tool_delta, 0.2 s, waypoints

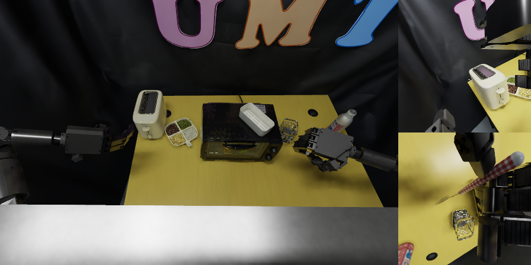R 431 702 341, -7 99 14, 57 16 -81, 0, tips -61 -85 117, -60 -96 120, -31 -91 90, -6 -90 64. L -378 614 404, -32 44 84, 94 7 32, 128, tips -62 48 147, -95 191 126, -74 219 119, -11 105 32. Base. Camera 921, 0 85 53, 100 0 0

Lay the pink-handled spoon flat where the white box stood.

R493503510t500502502i500500500m500500499r500500500 L501500499501500500500t500499500i500500500r500500500 B500500500
